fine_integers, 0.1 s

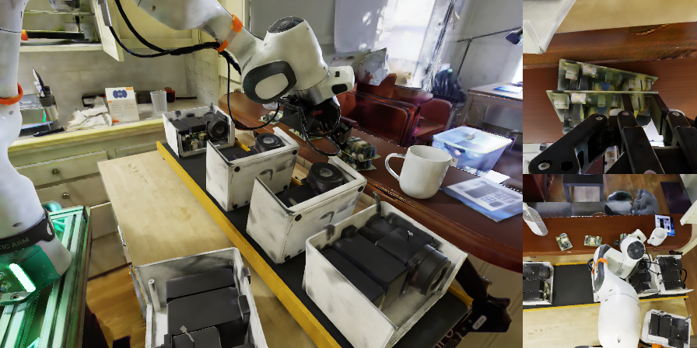R 764 -20 207, 56 7 -82, -13 99 0, 24. Camera 313 -607 496, 32 81 -49, 94 -35 3
76397,-1961,20690,-1629,25315,463,2426

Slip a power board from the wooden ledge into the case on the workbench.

76304,-1984,21252,-1636,25301,467,3
